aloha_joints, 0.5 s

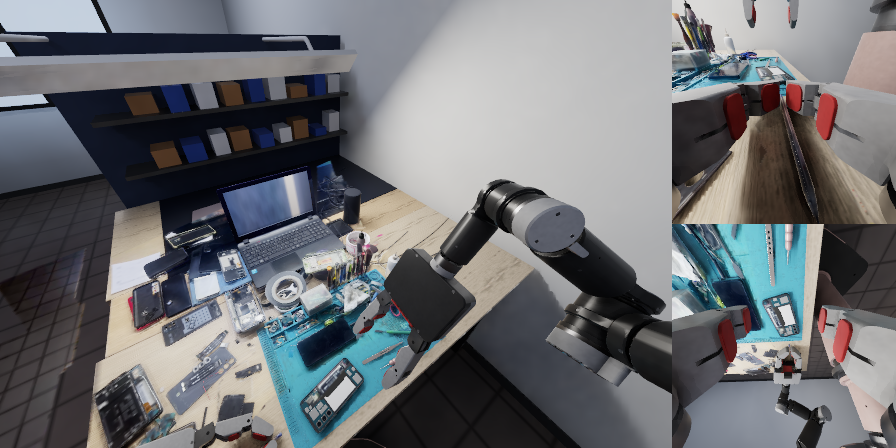R joints -37 87 -145 101 70 -101 -33, 303 -91 126, -18 41 -90, -92 -39 1, 106. L joints -39 -83 81 -118 -95 69 108, 177 132 22, 36 -90 -24, -93 -37 -3, 8. Torso joints 15. Base. Camera 77 1 691, 78 -1 -62, -2 -100 0
[-0.681, -1.442, 1.419, -2.062, -1.664, 1.208, 1.889, 0.08, -0.641, 1.511, -2.537, 1.766, 1.219, -1.755, -0.577, 1.00, 0.015, 0.000, 0.000, 0.000]

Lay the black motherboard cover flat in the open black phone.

[-0.680, -1.442, 1.419, -2.076, -1.659, 1.207, 1.881, 0.34, -0.641, 1.511, -2.537, 1.766, 1.219, -1.755, -0.577, 1.00, 0.015, 0.000, 0.000, 0.000]
